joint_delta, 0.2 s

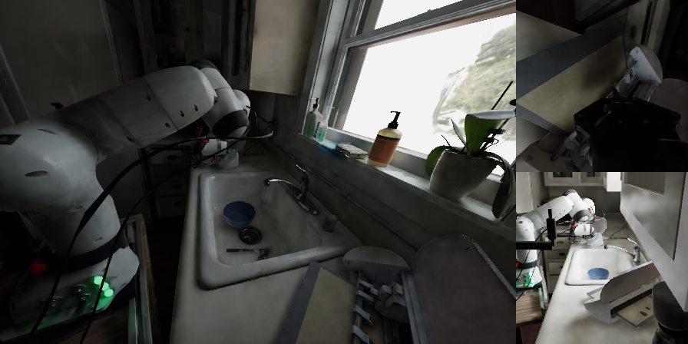R joints -5 62 52 -103 -65 173 92, 496 578 60, 15 68 -72, 16 70 69, 0. Camera 120 -421 441, 56 71 -42, 81 -58 11

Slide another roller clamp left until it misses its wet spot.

R497515514505500516484501
